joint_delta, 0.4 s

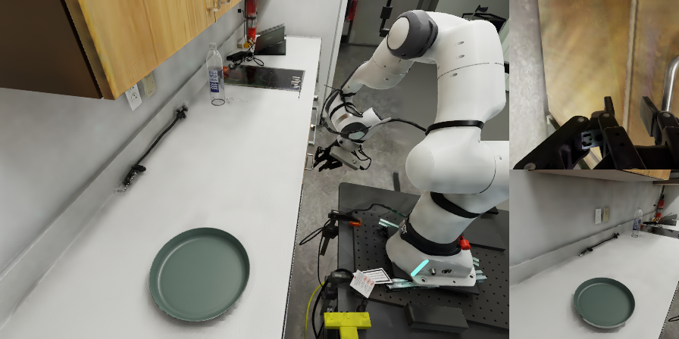R joints -78 45 14 -121 82 161 -59, 275 -461 54, 52 0 -86, 86 3 52, 30. Camera 341 520 870, 17 -73 -66, -97 -23 0

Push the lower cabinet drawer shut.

R524507508518496508542499
